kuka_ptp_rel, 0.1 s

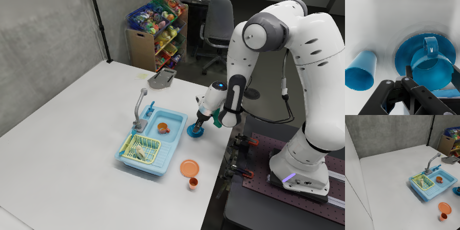R joints -22 41 -6 -141 -33 196 9, 446 -150 46, 23 0 -97, 1 100 0, 57. Camera 295 543 907, 27 -62 -74, -92 -40 0

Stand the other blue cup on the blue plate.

PTP_REL {A1 -0.34, A2 -0.12, A3 0.48, A4 -0.17, A5 1.24, A6 -0.13, A7 -1.10}
GRIP(16.7)
